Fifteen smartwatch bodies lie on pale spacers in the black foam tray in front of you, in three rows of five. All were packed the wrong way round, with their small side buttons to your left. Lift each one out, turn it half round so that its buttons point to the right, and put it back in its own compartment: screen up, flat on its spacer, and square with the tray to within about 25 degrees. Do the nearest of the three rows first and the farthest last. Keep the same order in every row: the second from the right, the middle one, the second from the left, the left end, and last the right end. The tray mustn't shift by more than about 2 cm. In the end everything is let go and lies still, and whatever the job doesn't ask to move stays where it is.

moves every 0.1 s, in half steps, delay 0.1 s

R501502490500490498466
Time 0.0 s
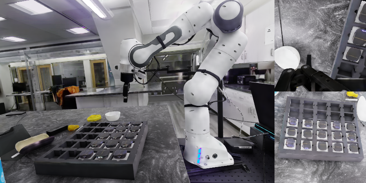C506 R480540474486597521496521402090e600451421

R505506483499480496466
R507510467499466494469
R513512457497456491479
R516512450495448491489
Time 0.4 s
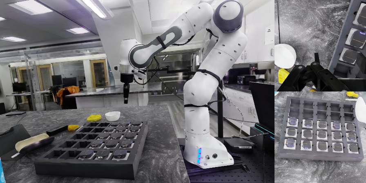C506 R480541472487597521505521402062e601451422

R520510446493444491500
R523508443493444491500
R523508441493444491500
R521508440493442491500
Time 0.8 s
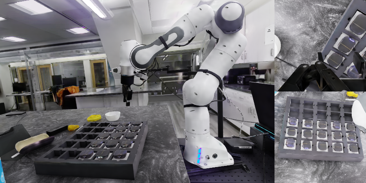C506 R482544465488598516531519407056e603452426

R521508440493442491500
R521508442491442493500
R521508442491444493500
R521508442491444491500
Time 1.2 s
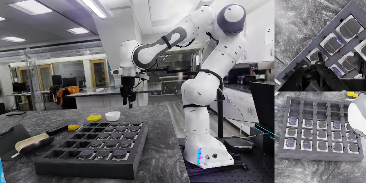C506 R483546458490599512557515419056e606454430

R521508442491442491500
R521508440491442491500
R521508442491442491500
R521508442491444491500
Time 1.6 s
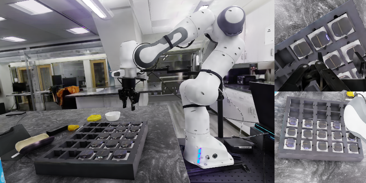C506 R486549450493600507577510437056e607455434

R520508446491446493500
R516504458493460495500
R516502464493464495500
R515500468492468497500
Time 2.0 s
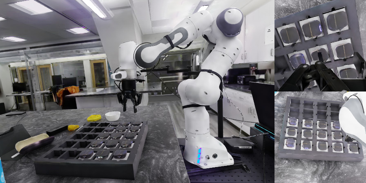C506 R487551443496600504590505457056e606455438

R513500468492470497500
R513500470492472497500
R512498475494478497500
R512498477494480497500
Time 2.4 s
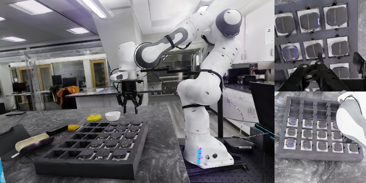C506 R488552440498600503595503470056e606455440

R512498477494480497500
R512500475492478497500
R511498479492482497500
R508498485494488499500
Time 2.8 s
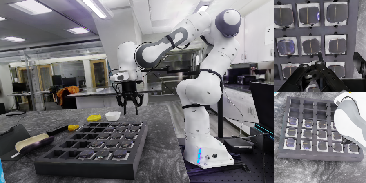C506 R489552438500600503598501478056e605455441

R508496489494492499500
R507496493494494499500
R507494493494496499500
R505494493494496501500
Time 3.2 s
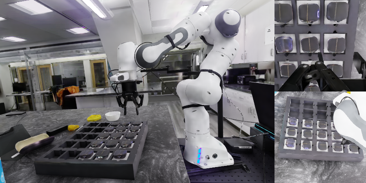C506 R489552437500600502598500481056e605455442

R505494493
R503494494
R503496496
hold
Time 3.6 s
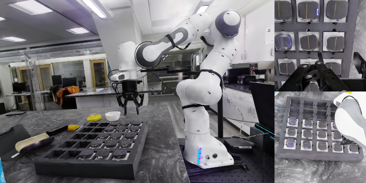C506 R490552436500600500598500482056e606456443

hold
hold
hold
hold
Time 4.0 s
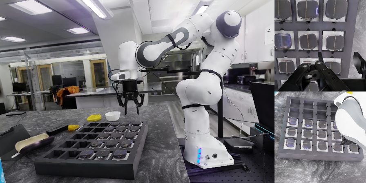C506 R490552436500600499598500483056e607456443

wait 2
R502530500
R507554497502498500500
R506556499
R504562503
R499558508
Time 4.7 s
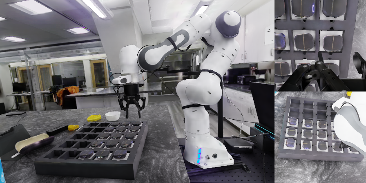C506 R492557434500600498599499483056e606456443

R494554511504498501500
R494550513
R494536513
R492530515
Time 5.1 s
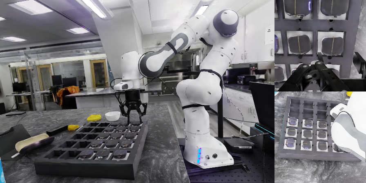C506 R493564433501600498599499484056e604455443

R492526515506498501500
R492526515506498503500
R492526515
R492528513
